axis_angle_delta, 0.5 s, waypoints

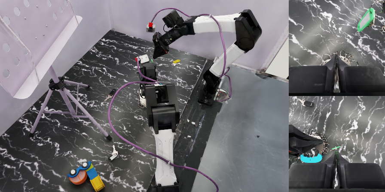R 323 -278 142, 67 38 -64, 36 -92 -17, 2. L 323 -194 51, 52 -73 -44, -74 -65 19, 2. Camera -4 472 844, 28 -55 -79, -89 -45 0

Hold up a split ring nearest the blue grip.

right position: -2.5 4.5 -2.7; rotation: 0.68 0.19 -0.71 6.5; gripper: 0.0
left position: -3.4 2.6 4.2; rotation: -0.64 0.73 -0.22 20.5; gripper: 0.0
